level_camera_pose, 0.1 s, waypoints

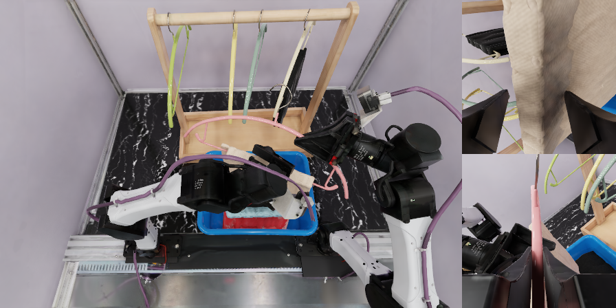R 152 464 305, -89 -7 45, 37 47 80, 11. L 82 558 294, 58 57 58, -26 81 -53, 70. Camera 957, -1 87 50, 100 1 0
R538616326411493545537547580011 L520640324558557558474581447070

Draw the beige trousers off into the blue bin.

R538615326410494544536548580000 L523640325562555556475581447000
